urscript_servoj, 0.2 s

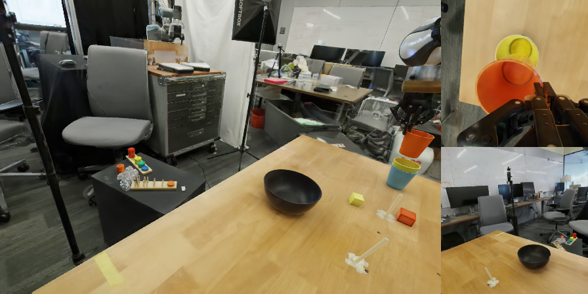R joints -29 46 -23 -75 10 114 24, 489 -534 210, -14 -4 -99, 95 26 -15, 4. Camera 430 436 440, 63 -63 -45, -67 -74 9
servoj([-0.5078, 0.7978, -0.4048, -1.3046, 0.1669, 1.9981, 0.4171])
rq_move(243)

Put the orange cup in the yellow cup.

servoj([-0.4947, 0.7768, -0.4062, -1.3755, 0.1673, 2.0482, 0.4142])
rq_move(255)
